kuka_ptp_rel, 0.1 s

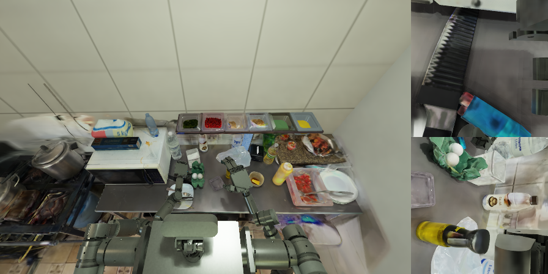R joints -116 92 -134 142 120 9 35, 405 -160 342, 44 45 -78, -90 18 -40, 121, tips -60 -29 152, -100 -165 147, -77 -188 143, -6 -90 63. L joints -103 -104 -78 47 -44 27 -110, 574 180 44, -6 12 -99, 90 44 -1, 51, tips -57 80 130, -66 138 126, -43 163 129, -11 105 32. Camera -55 -61 1267, 64 3 -77, 2 -100 -3

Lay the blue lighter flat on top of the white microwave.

R: GRIP(123.9)
L: PTP_REL {A1 -0.22, A2 0.03, A3 0.07, A4 -0.47, A5 0.14, A6 0.21, A7 -0.30}
L: GRIP(53.2)
